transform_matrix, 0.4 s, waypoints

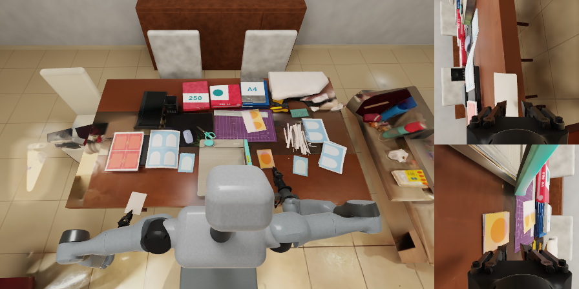R 437 -344 105, 89 11 -44, 43 6 90, 26. L 191 534 5, 88 -22 -41, -40 10 -91, 28. Camera -114 13 1398, 49 0 -87, 0 -100 0
right matrix: -0.125 0.431 0.893 0.437 0.992 0.057 0.111 -0.344 -0.003 0.900 -0.435 0.105; gripper: 0.026
left matrix: -0.243 -0.400 0.884 0.191 -0.970 0.096 -0.223 0.534 0.004 -0.912 -0.411 0.005; gripper: 0.028

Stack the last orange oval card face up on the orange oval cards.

right matrix: -0.124 0.431 0.894 0.436 0.992 0.056 0.110 -0.344 -0.003 0.901 -0.434 0.105
left matrix: -0.235 -0.397 0.887 0.194 -0.972 0.092 -0.216 0.533 0.004 -0.913 -0.407 0.037; gripper: 0.000
